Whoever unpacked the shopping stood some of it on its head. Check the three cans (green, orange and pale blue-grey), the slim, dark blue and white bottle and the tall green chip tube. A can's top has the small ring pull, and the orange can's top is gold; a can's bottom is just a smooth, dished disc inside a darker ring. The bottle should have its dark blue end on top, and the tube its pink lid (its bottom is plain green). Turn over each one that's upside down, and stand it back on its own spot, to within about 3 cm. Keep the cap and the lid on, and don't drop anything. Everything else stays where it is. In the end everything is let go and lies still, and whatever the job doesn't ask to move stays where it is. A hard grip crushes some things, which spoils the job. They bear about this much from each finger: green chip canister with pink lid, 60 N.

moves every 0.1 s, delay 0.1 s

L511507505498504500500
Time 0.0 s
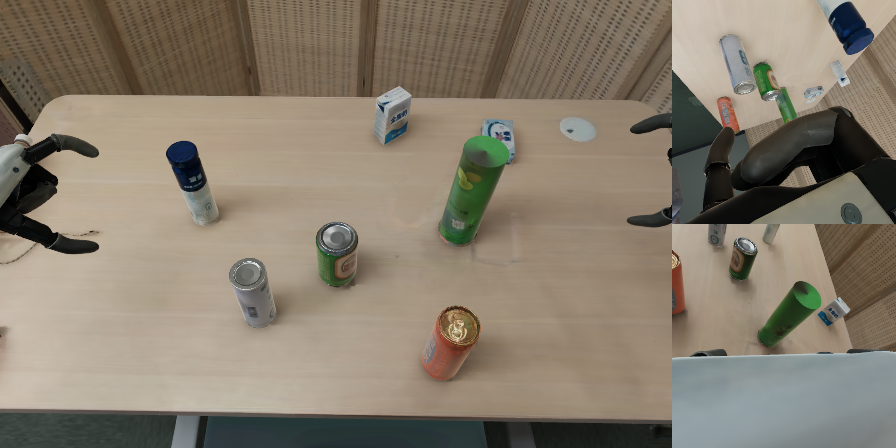C554 R590609351428557540512454588104e615545265 L426607340576556531488465593102e380544269

L522514509496508499500
L528517512495510499500
L528518514495510499500
L529518514495510499500
L518511509496506500500
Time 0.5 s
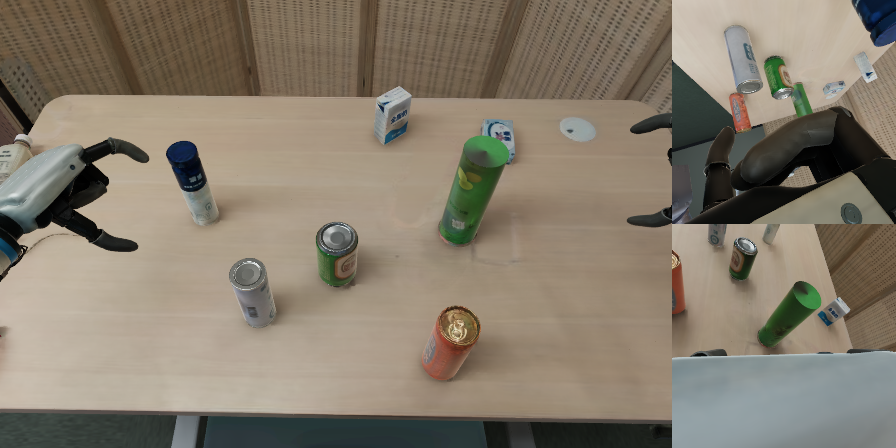C554 R590609351428557540512454588104e615545265 L439615345581557514503473596102e382546277

L518511509496506499500
L522515512496507499500
L529518514495509499500
L518511509497506499500
L517511509497506500500
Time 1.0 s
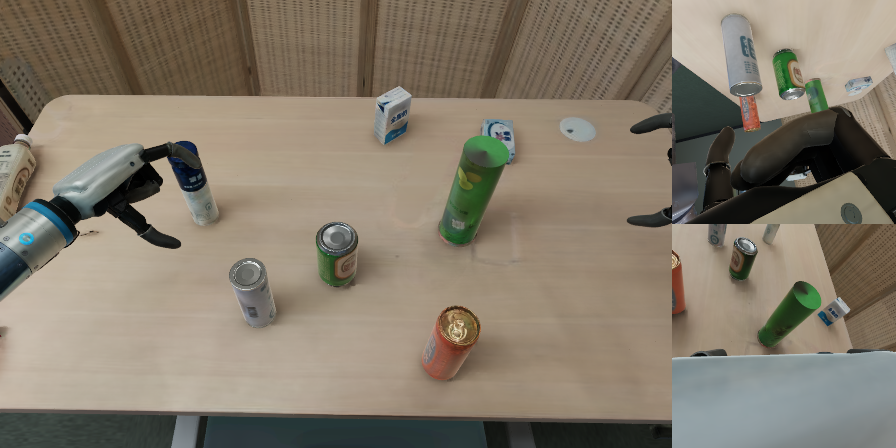C554 R590609351428557540512454588104e615545265 L450622351583556499514480597102e387550287

L523516512496508500500
L530519514495510499500
L518511508497506500500
L518512507498507500500
L523516510496509499500
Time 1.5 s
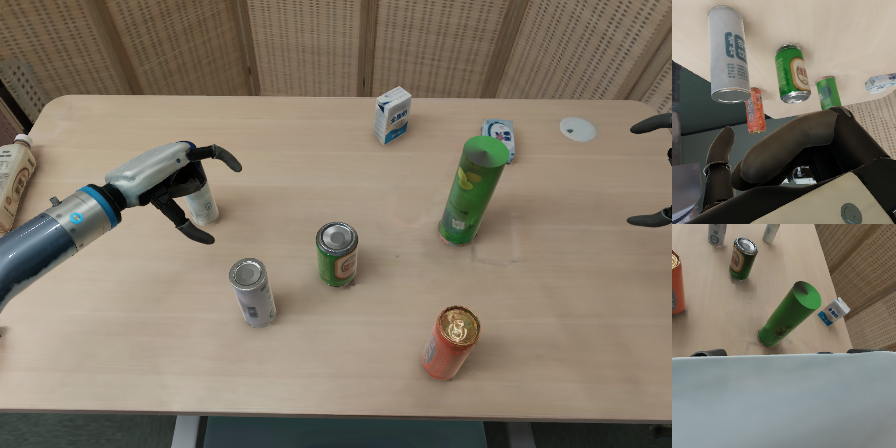C554 R590609351428557540512454588104e615545265 L459628356583554487524486596102e393554295

L530520511495511500500
L518512507497506501500
L518513506497507501500
L523516509496509499500
L528518508496511500500
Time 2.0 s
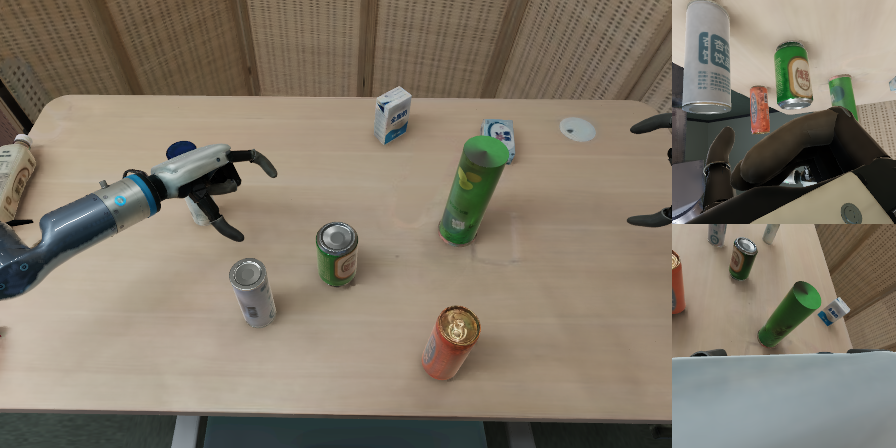C554 R590609351428557540512454588104e615545265 L471636361581551471538493592102e403559303

L519513504498507501500
L515511503498506501500
L514511503497506500500
L514509502499506500500
L511507501499505500500
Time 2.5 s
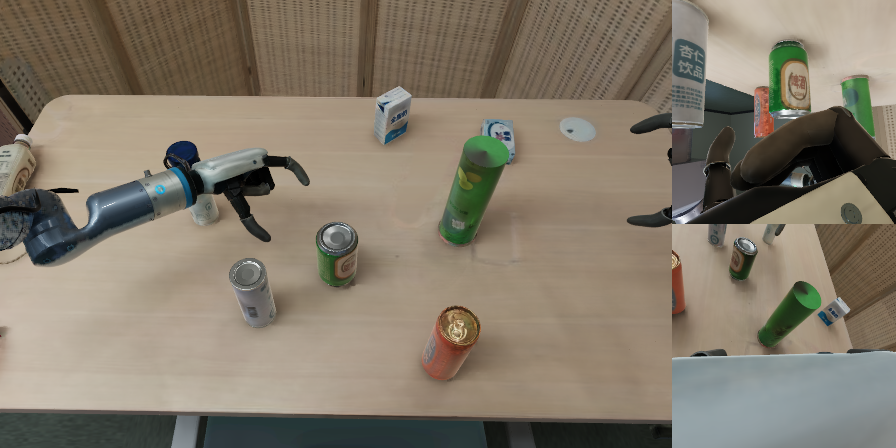C554 R590609351428557540512454588104e615545265 L479642363577548459548497588102e414566308

L509506501499504500500
L508505501499504500500
L507505500499503500500
L507505500499503500500
L507504500499503500500
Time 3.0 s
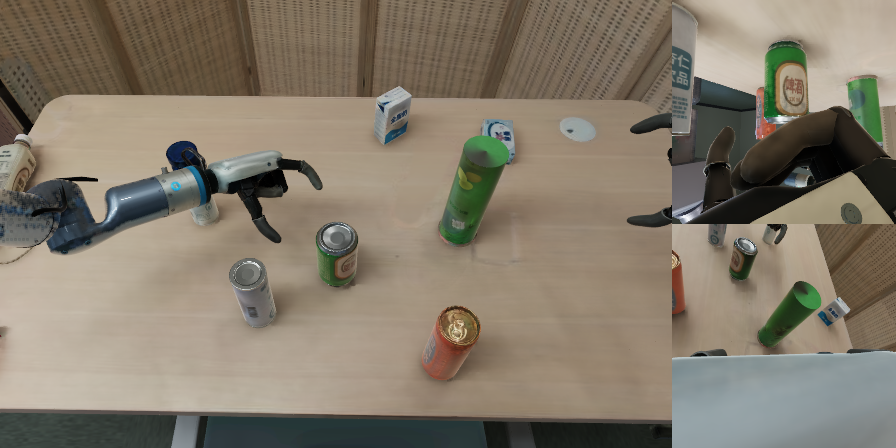C554 R590609351428557540512454588104e615545265 L483644364576546454552500585102e420571309

L506504500500503501500
L504502499
L502501499
hold
hold
